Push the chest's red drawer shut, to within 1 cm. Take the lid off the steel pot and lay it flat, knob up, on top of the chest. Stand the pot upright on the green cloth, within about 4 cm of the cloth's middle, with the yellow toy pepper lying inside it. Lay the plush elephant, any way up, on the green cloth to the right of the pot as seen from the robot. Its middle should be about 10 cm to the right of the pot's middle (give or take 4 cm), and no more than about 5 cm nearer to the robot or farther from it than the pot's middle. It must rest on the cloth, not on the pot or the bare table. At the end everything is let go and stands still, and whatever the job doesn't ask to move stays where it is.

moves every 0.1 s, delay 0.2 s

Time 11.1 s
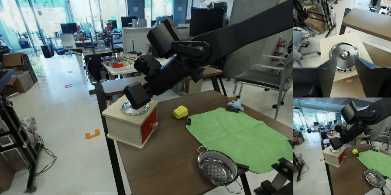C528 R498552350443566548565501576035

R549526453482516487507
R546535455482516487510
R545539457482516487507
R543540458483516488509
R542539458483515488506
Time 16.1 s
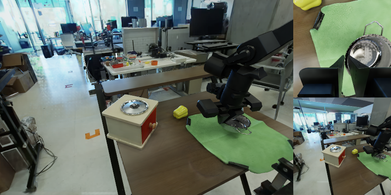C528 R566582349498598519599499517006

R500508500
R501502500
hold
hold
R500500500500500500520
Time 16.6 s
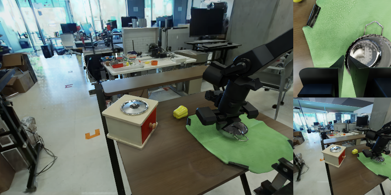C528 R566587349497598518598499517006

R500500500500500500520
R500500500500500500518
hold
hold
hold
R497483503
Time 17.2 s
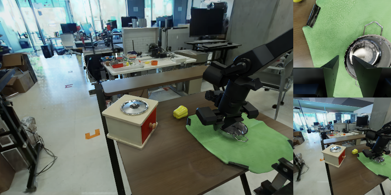C528 R566587349497598518599499517027

R495465506
R486466516506491502512
R478477523512481504512
R472490529516476504522
R469493533517476504513
R468495535516476505522
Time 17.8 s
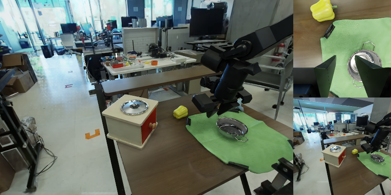C528 R560576356491596527594500533041

R468496535516476505513
R468495534516476505522
R468495533516476504512
R475496526512481503515
R481497520510486503506
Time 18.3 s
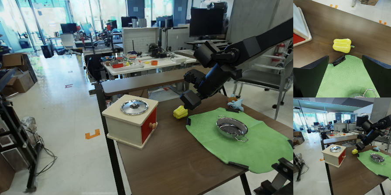C528 R544574373467584544573493568075

R490499510505493502505
R496501503
hold
hold
hold
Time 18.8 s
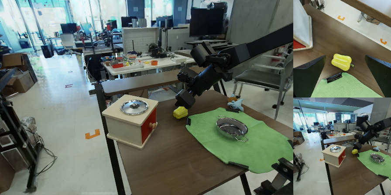C528 R537573380456577546560487579083

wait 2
R498512501499500499500
R497525502
R496529502
R497526502
R497518502499500500496
R499514502
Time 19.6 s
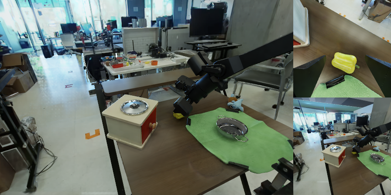C528 R536582380457578545560487579084

R499507501
hold
hold
hold
R500500500500500500460
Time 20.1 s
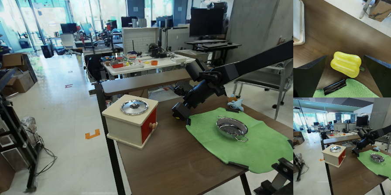C528 R536587381457579545560488579078

R500500500501500500460
R500500500500500500460
R500500500500500499460
R500499500500500500460
R501500500500500500460
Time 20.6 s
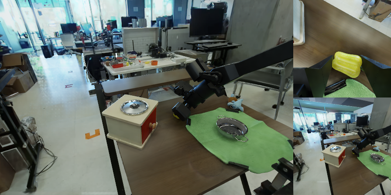C528 R536587381457579545560488579052

hold
R502488497
R504476493
R505473492
R505476493
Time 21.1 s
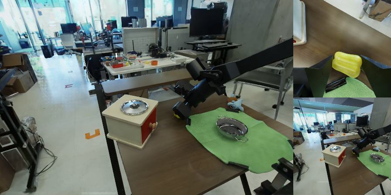C528 R536584380457579544560488579052

R503487495
R502496498
hold
hold
hold
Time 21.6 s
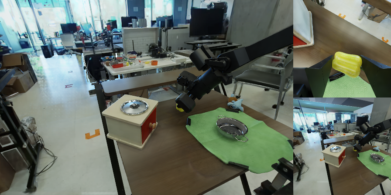C528 R537576378457579545560488579052

hold
R516499489
R532499478
R547498468
R553497463
R556498461
R556500462
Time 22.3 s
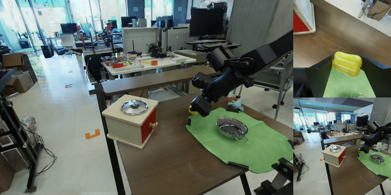C528 R551575368457579545560488579052

R546505470
R534509476
R517517487
R507523495
R501521500
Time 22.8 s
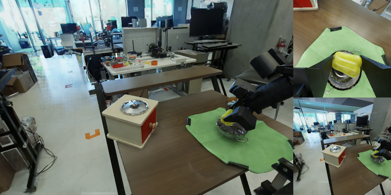C528 R573577353457578545561488579052

R501516500
R500507500
R500502500
hold
hold
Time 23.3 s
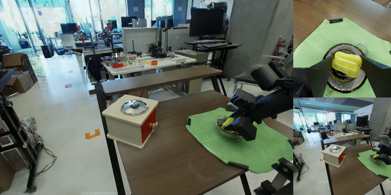C528 R574584352457578545561488579052

R500501500500500500515
R500501500500500500515
R500500500500500500515
hold
hold
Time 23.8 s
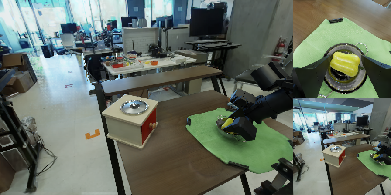C528 R574584352457578545561488579067

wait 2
R502483502
R504465505
R516466525499510501500
R526477541498520503500
R534491552498525504508
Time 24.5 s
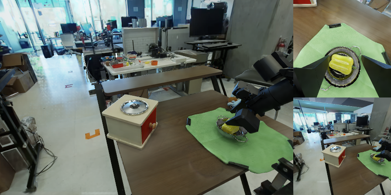C528 R576576355457578545562489578068

R536499554497525503508
R538503555497524503510
R538502555497524503505
R537502554497524504509
R535502553497524504507
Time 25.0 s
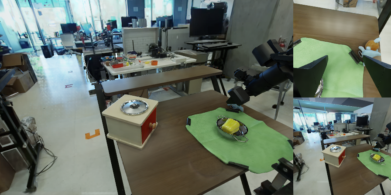C528 R593573380475579556588495547076

R528501542498519502506
R522501532498515501500
R511501517499507501500
R504501505
hold
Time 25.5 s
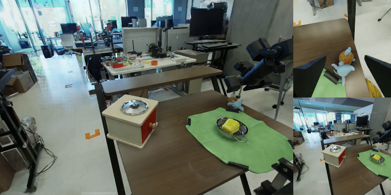C528 R607575401491581558599499516082

hold
hold
hold
R500512503500500500491
R501525506500501500491
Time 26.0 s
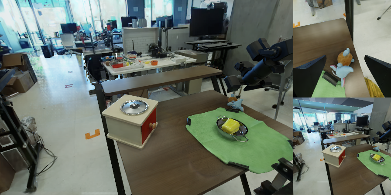C528 R608575402491581558599500515082

R500529506500501500485
R500526505
R500518504501500500490
R500514502
R500508501
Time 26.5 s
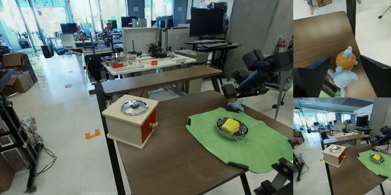C528 R607586404491581558599500515063

R500502501
hold
hold
hold
R500500500500500500460
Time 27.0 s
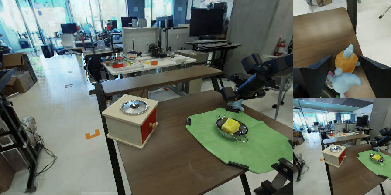C528 R607589404491581559599500515059

R500500500500500500460
R500500500500500500460
R500500500500500500471
R500500500500500500472
R500500500500500500472
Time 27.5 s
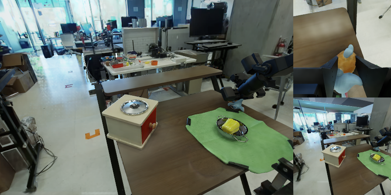C528 R607589404491581559599500515028

R501490496
R502480492
R502478490
R501480491
R500490494
R500497498
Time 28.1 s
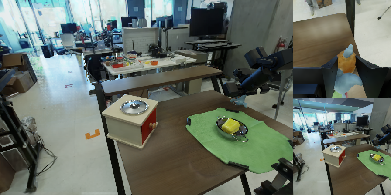C528 R608582402491580559599500514028

hold
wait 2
R497501481
R494501462
R492501445
R491499437
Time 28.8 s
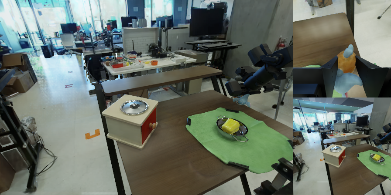C528 R607580396491581558599500515028

R492501443
R493503451
R496511471
R499519485
R500518496
